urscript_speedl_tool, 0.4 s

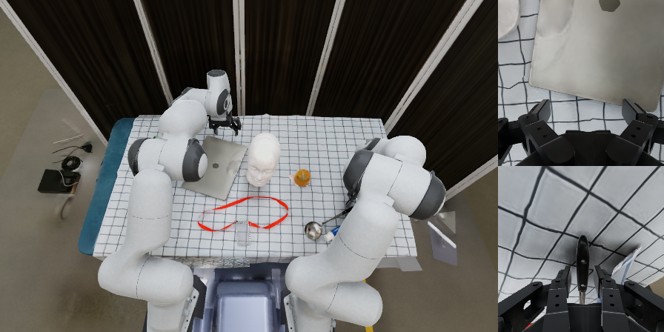R 441 1150 468, -42 82 -38, 50 -14 -85, 28. L -104 1105 818, 6 99 -15, -99 8 12, 85. Camera 1184, 0 86 50, 100 0 0

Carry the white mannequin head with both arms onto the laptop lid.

speedl(in_tool([-0.072, -0.015, -0.095, 0.08, -0.01, 0.06]), a=5) # right
rq_move(171) # right
speedl(in_tool([0.075, -0.009, -0.025, 0.24, 0.17, -0.61]), a=5) # left
rq_move(0) # left
